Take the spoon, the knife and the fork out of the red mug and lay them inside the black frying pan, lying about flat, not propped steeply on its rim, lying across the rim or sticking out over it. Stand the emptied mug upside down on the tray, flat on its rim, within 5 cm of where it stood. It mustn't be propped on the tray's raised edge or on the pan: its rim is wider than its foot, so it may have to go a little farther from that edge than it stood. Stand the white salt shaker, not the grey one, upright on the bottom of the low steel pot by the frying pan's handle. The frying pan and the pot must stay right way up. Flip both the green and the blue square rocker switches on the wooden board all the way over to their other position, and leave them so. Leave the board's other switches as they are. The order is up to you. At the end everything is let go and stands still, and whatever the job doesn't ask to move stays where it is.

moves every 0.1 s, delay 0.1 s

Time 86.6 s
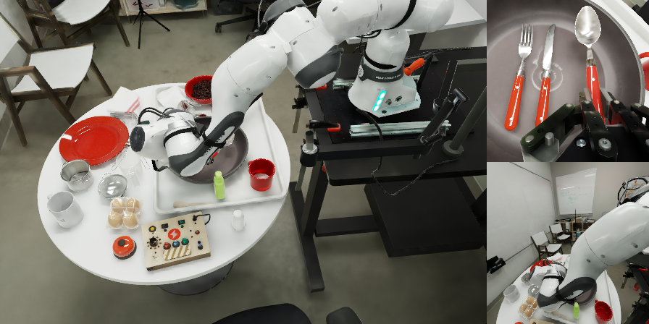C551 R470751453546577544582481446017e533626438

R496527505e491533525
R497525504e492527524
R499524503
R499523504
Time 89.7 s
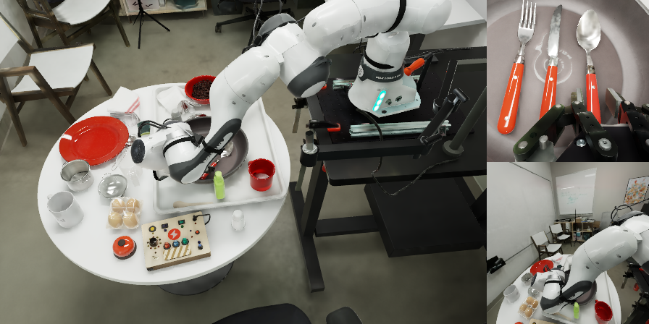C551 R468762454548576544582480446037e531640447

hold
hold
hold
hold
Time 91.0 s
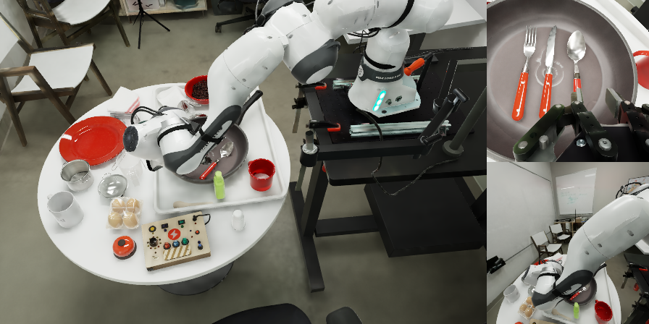C551 R467742449546577545582482446037e533621439

R528442452503496502506e527440475
R529464452504497503508e523461479
R528482454504497503500
R524495457503498502500
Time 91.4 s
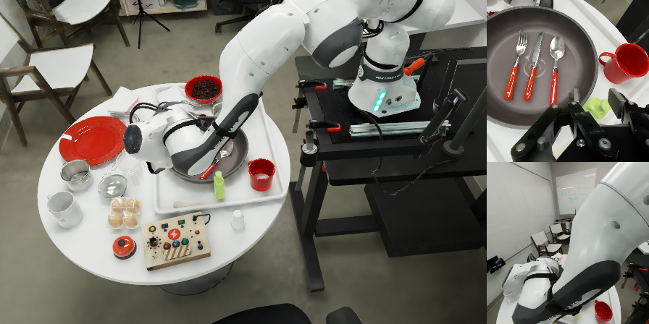C551 R473726433541578548586486450045e540606431

R516501471503499502500
R511507472503499502500
R509511470503499503500
R509515464503498503500
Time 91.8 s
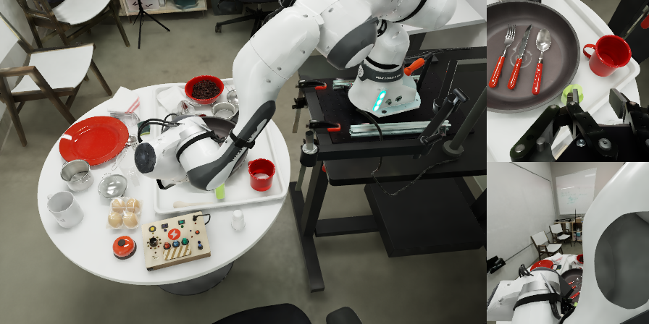C551 R480726422538577551587489452046e545604426

R505515468503498503500
R503519465503498504508
R503522464504498504507
R503525460504497504506
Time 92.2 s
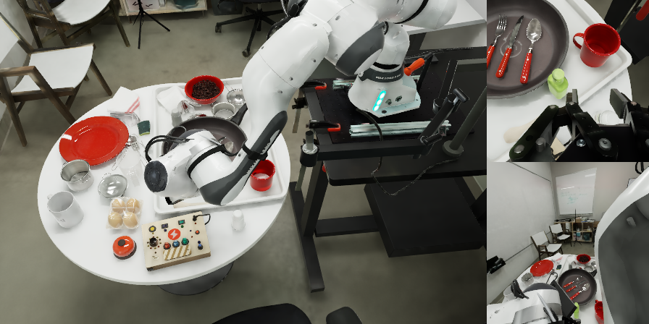C551 R485729412535578553588491454051e548607423

R502522467504498503500
R503523467504498503500
R503523468504498503500
R503522469504498503500
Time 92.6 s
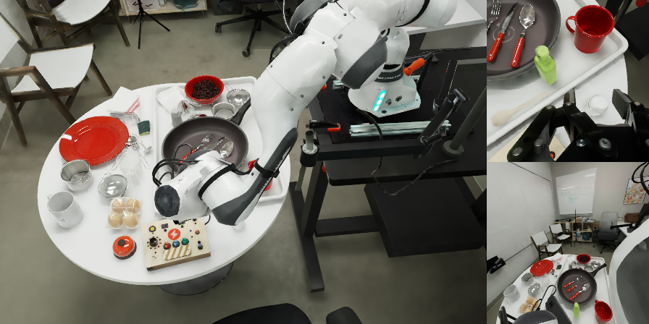C551 R488735402531578555590495456054e550614420

R503521471504498502500
R501517477503499502500
R500517486503499502505
R500517493502500501505
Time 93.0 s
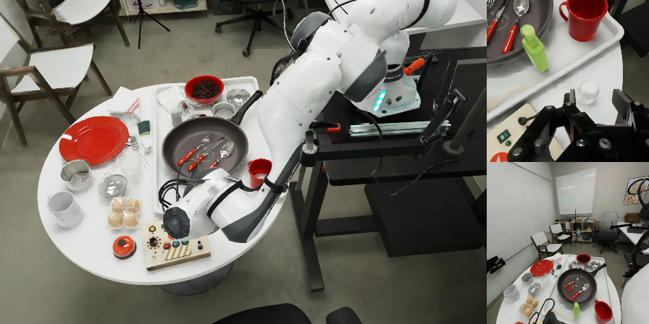C551 R490739395528577557591498458054e551621418

R500516498
R501515499
R501514498502500501500
R501513497
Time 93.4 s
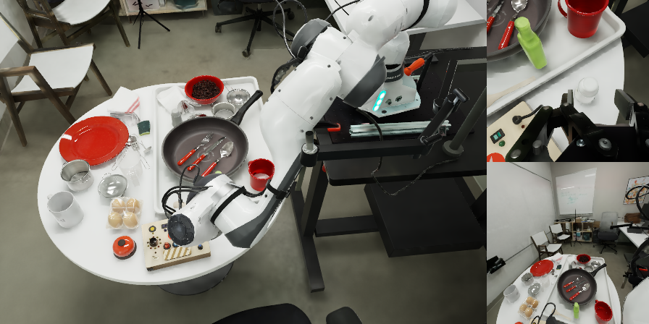C551 R491743394527577558591498459059e551625418

R500513497
R499514496
R498512496
R496510496e494514506
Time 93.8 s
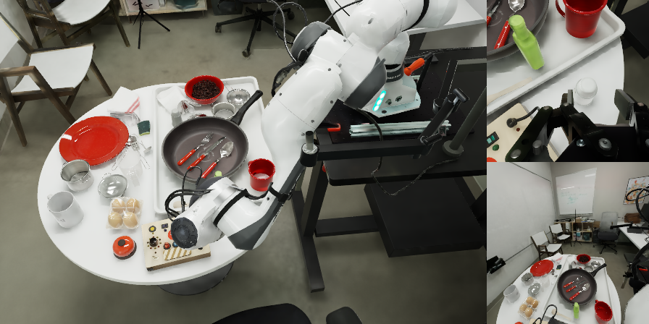C551 R493745395528576559591499459059e552626418

R496508496e494512506
R495507495
R494506496
R494505496
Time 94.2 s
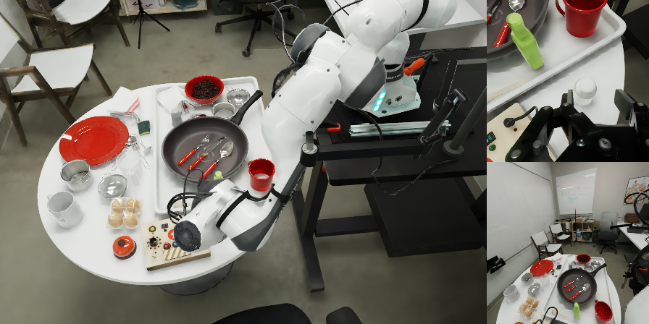C551 R493746395527576560592500460059e551627418

R494504497
R495503496
R497500496
R499498496
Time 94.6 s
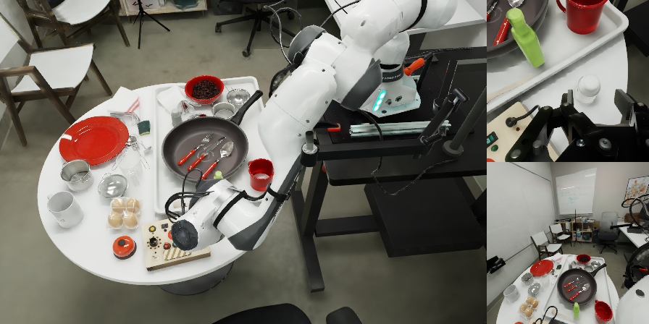C551 R492748395527577558591500458059e550629419

R501497497
R502497499
R502498500
R501499502
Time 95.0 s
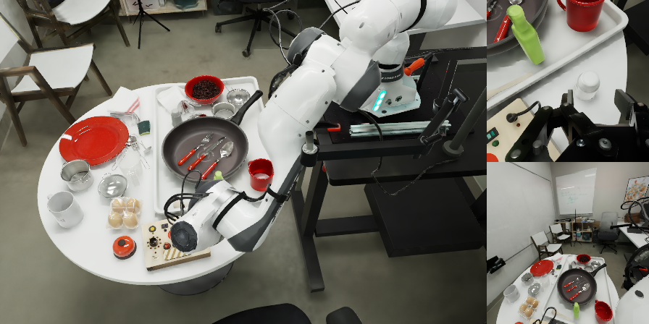C551 R492747393527577558591500459059e550630420

R501499502
hold
R504508507
R506515512
R508520516
R506518514
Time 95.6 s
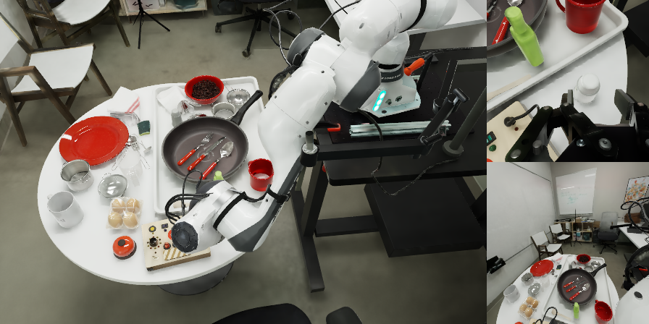C551 R493749395527576559591500458059e550630420

R506516512
R505513509
R504511507
R504509507
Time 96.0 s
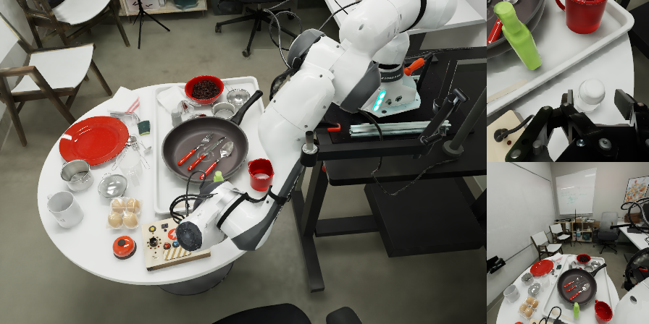C551 R494754399528575560591500458059e550631420

R504509506
R504509506
R504509506
R503507505
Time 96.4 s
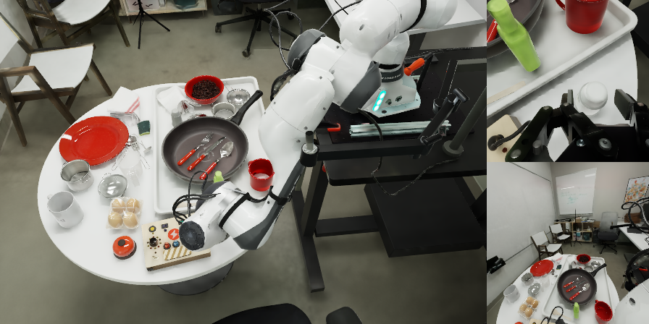C551 R495756400527575560591500458059e550631419

R502505504
R502503502
R501502501
R501502501
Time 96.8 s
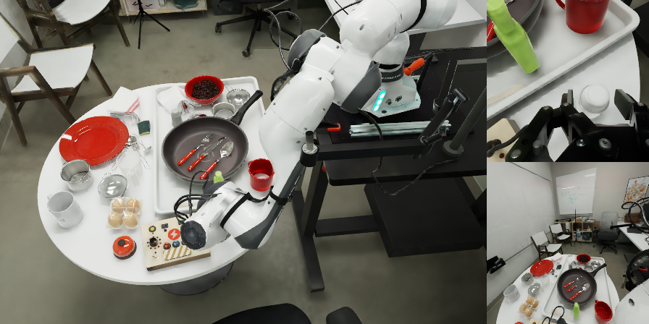C551 R495757401527575560591500458059e550631419

hold
hold
R502498501
R501496500
